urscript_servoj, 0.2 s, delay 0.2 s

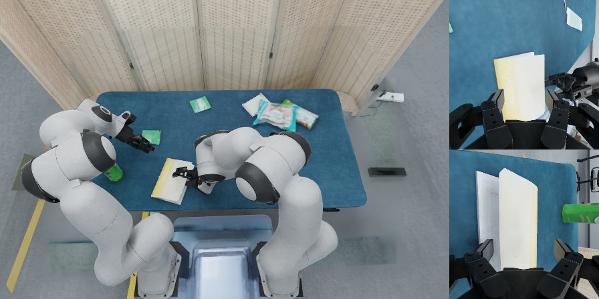R joints 24 23 20 -137 122 147 71, 336 181 61, 6 79 -61, 18 60 78, 80. L joints 42 23 -18 -118 -26 103 14, 452 325 136, -25 -69 -68, -25 -63 74, 55. Camera -106 -22 1211, 46 0 -89, 0 -100 0
servoj([0.4262, 0.4029, 0.3413, -2.3837, 2.1249, 2.5727, 1.2312]) # right
rq_move(15) # right
servoj([0.7290, 0.4068, -0.3146, -2.0570, -0.4557, 1.8017, 0.2473]) # left
rq_move(89) # left

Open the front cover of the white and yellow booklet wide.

servoj([0.4278, 0.3549, 0.3598, -2.3874, 2.0860, 2.5967, 1.3050]) # right
servoj([0.7362, 0.4140, -0.3053, -2.0421, -0.4938, 1.7710, 0.1944]) # left
rq_move(100) # left
